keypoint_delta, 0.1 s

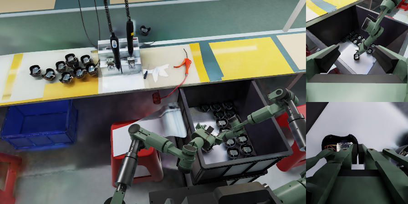R 421 1440 633, -26 94 24, 68 0 74, 3. L 315 1046 517, 51 65 57, 75 0 -66, 73. Camera 1127, 0 83 56, 100 0 0

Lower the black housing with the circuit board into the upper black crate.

R500500500489500487511500512 L500500500503500497496500503
